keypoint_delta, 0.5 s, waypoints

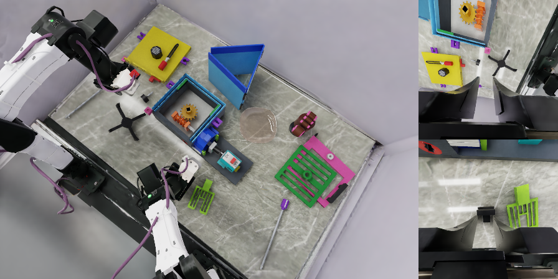R -108 856 58, 32 85 42, 79 0 -61, 41. L -272 660 335, 39 90 -19, -47 1 -88, 34. Camera 883, 0 97 25, 100 0 0

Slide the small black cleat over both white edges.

R500500500530500477470500523 L500500500502500503498500496
